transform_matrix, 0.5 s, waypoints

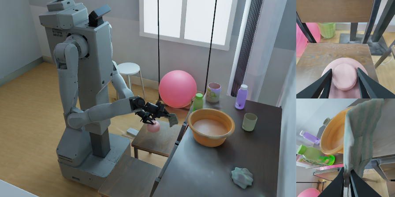R 649 -153 526, 82 35 -45, 2 -80 -60, 9. L 434 151 177, 88 2 -48, 2 -100 0, 45. Base. Camera 1007 -1390 1530, -31 77 -56, 93 37 0
right matrix: 0.568 0.016 0.823 0.649 -0.487 -0.799 0.352 -0.153 0.663 -0.601 -0.446 0.526; gripper: 0.009
left matrix: 0.477 0.017 0.879 0.434 0.006 -1.000 0.016 0.151 0.879 -0.002 -0.477 0.177; gripper: 0.045
base: 0.000 0.000 0.000

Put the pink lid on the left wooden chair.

right matrix: 0.572 0.014 0.820 0.748 -0.489 -0.797 0.355 -0.103 0.659 -0.604 -0.449 0.549; gripper: 0.002
left matrix: 0.475 -0.003 0.880 0.422 -0.003 -1.000 -0.002 0.134 0.880 -0.002 -0.475 0.097; gripper: 0.039
